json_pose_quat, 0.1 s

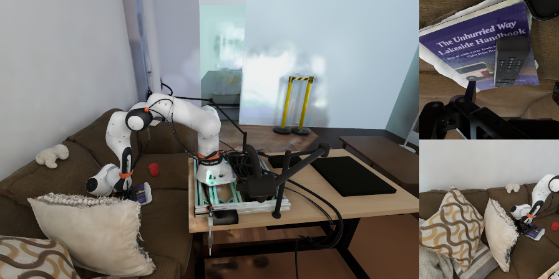R 549 -139 97, -13 -65 -75, 99 -10 -9, 89. Camera 77 950 992, -8 -90 -43, -100 9 0
{"arm": {"position": [0.549, -0.139, 0.097], "rotation": [0.204, 0.685, 0.638, -0.287], "gripper": 0.089}}

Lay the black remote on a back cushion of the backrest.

{"arm": {"position": [0.551, -0.145, 0.086], "rotation": [0.201, 0.686, 0.642, -0.276]}}
